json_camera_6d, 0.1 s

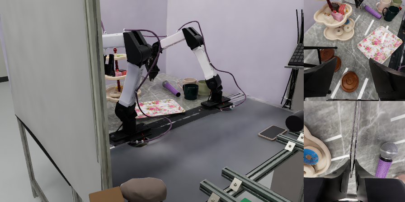R -5 -155 1781, -20 64 74, 92 -14 36, 15. L -228 -144 1300, 37 1 93, 92 14 -37, 85. Camera 583, 0 -93 -36
{"right": {"position": [-0.005, -0.155, 1.781], "rotation": [-0.335, -0.757, 0.561, 0.921, -0.139, 0.363], "gripper": 0.015}, "left": {"position": [-0.228, -0.144, 1.300], "rotation": [0.136, -0.990, -0.045, 0.918, 0.143, -0.371], "gripper": 0.085}}

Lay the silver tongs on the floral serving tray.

{"right": {"position": [-0.001, -0.129, 1.729], "rotation": [-0.515, -0.722, 0.461, 0.803, -0.219, 0.554], "gripper": 0.012}, "left": {"position": [-0.228, -0.144, 1.300], "rotation": [0.136, -0.990, -0.047, 0.917, 0.144, -0.371], "gripper": 0.086}}
